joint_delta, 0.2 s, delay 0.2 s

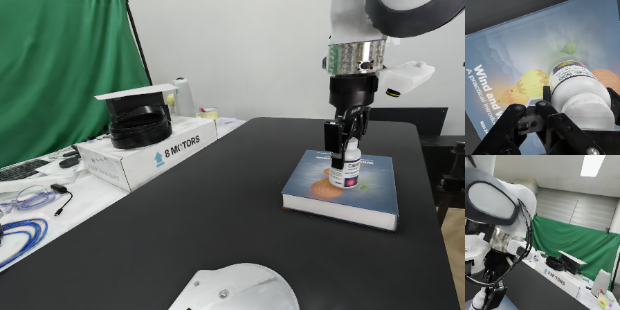R joints -6 8 -1 -157 4 166 3, 389 -52 101, 0 1 -100, 25 97 1, 56. Camera 327 419 326, 54 -74 -40, -83 -54 -12

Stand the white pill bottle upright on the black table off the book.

R509465503493489472522461
